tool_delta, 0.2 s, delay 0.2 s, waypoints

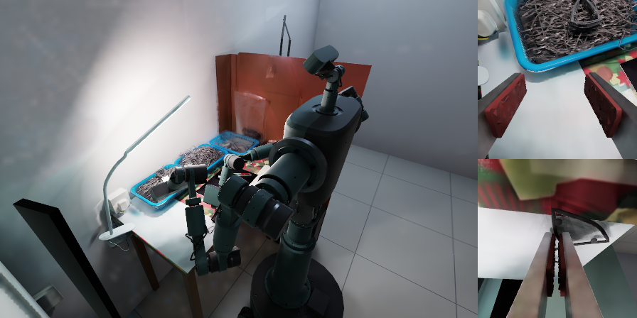R -103 807 696, -23 85 -48, 90 0 -43, 2. L -301 679 735, -39 77 52, 80 0 60, 46. Camera 826, 0 56 83, 100 0 0

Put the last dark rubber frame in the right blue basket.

R495499480501500500498 L499500500501500500499
